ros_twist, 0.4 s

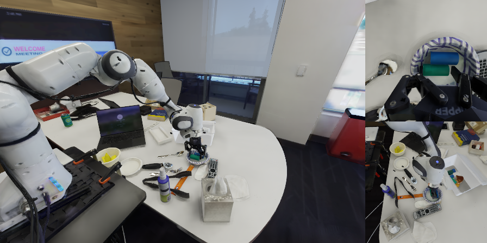R 600 -308 30, 1 -4 -100, 8 -100 4, 69. Camera -55 -627 654, 75 47 -46, 52 -85 -2

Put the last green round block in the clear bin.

twist: {linear: {x: 0.000, y: 0.000, z: 0.000}, angular: {x: 0.00, y: 0.00, z: 0.00}}
gripper: {position: 0.070}
